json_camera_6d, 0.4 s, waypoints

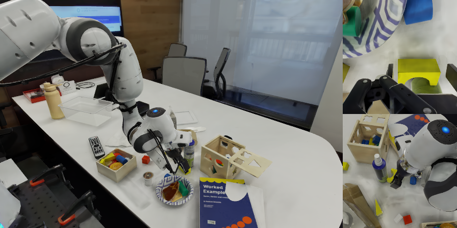R 46 248 939, 30 76 58, -55 -37 75, 76. Camera 669, -1 -90 -44
{"arm": {"position": [0.046, 0.248, 0.939], "rotation": [-0.783, 0.543, -0.304, -0.546, -0.367, 0.753], "gripper": 0.076}}

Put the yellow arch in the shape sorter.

{"arm": {"position": [0.052, 0.252, 0.944], "rotation": [-0.781, 0.546, -0.303, -0.547, -0.365, 0.753], "gripper": 0.036}}
